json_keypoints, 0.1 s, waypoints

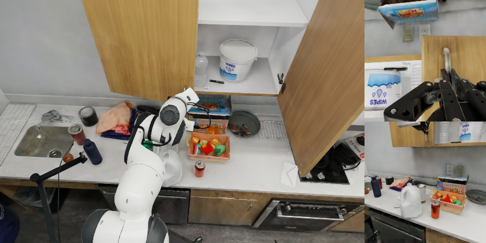R 620 128 578, 79 20 -57, -24 97 1, 9. Camera -104 -195 1374, 58 26 -77, 42 -91 0
{"arm": {"points": [525.3, 103.8, 646.7, 623.9, 113.7, 577.5, 617.0, 141.9, 577.9]}}

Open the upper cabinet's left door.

{"arm": {"points": [432.9, 104.5, 647.5, 531.3, 113.3, 578.7, 527.4, 133.4, 578.8]}}
